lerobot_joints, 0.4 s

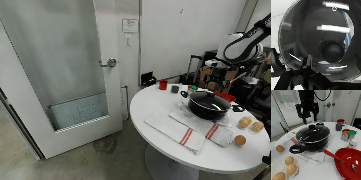R joints -6 27 -2 -124 4 150 -102, 556 -82 178, 0 0 -100, -100 0 0, 76. Camera 338 711 516, 72 -52 -46, -58 -81 1
{"j1.pos": -6.4, "j2.pos": 26.7, "j3.pos": -2.0, "j4.pos": -123.7, "j5.pos": 4.0, "j6.pos": 150.2, "j7.pos": -102.4, "grip.pos": 90}

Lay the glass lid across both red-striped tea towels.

{"j1.pos": -6.7, "j2.pos": 28.7, "j3.pos": -1.7, "j4.pos": -123.5, "j5.pos": 4.2, "j6.pos": 152.2, "j7.pos": -102.7, "grip.pos": 91}
